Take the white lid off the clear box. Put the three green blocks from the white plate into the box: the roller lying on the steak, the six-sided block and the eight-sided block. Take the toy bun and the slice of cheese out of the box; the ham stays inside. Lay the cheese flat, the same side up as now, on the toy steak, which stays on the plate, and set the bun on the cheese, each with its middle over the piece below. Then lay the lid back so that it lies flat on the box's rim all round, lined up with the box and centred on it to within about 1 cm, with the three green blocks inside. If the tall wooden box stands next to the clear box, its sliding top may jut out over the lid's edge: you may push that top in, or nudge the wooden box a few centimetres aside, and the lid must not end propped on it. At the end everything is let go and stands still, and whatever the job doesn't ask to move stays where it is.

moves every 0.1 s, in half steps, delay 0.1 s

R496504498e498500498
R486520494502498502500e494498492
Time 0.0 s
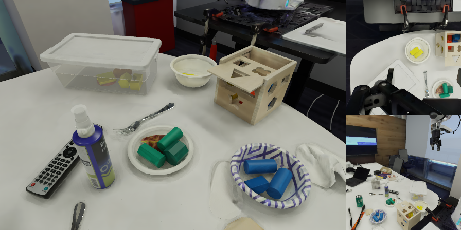C540 R496455439526596506562489422088e589389479

R470542487504494506500e484498482
R451570479506488510500e475498469
R435596476508482512500e465498459
R423622476510478514500e453498449
R417644478510472514500e443500445
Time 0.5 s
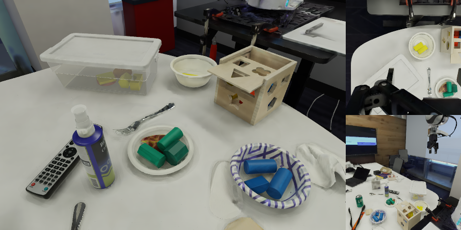C540 R491465435522597509566492425088e585389476

R419662476510468514500e435504442
R425674476508464514500e429508442
R433682472504460514500e423512446
R447688471502456512500e421518450
R463688469498454510500e417522458
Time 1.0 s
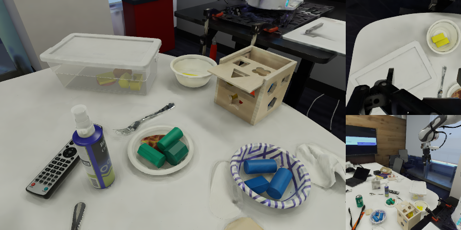C540 R477497428511598516579501439088e572390465

R479684465494454508500e417526464
R495674462490454508500e417528472
R509662458486456506500e420530480
R521644457482460506500e426532488
R529624455480464503500e432530494
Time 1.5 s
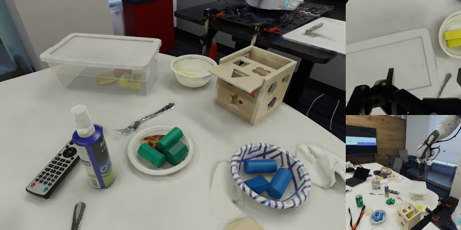C540 R477532420503599513593502463088e557395458

R531602457480468503500e442528499
R529580461482472504500e452524501
R523558469486478504500e462520503
R515536478488484504500e476512505
R504516488492488504500e486506508
